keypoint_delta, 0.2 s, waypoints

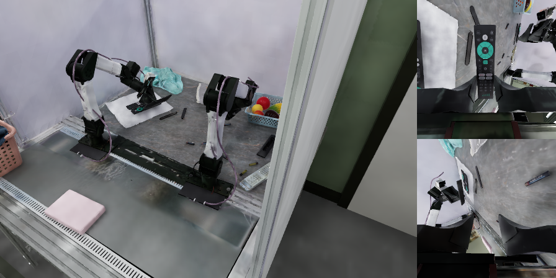R 42 775 1168, -56 57 60, 47 82 -34, 61. L -298 791 1279, 82 56 -7, 51 -78 -36, 44. Camera 902, 0 64 77, 100 0 0

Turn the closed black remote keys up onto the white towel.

R545504472515559481545535456 L495489497458566531499490507
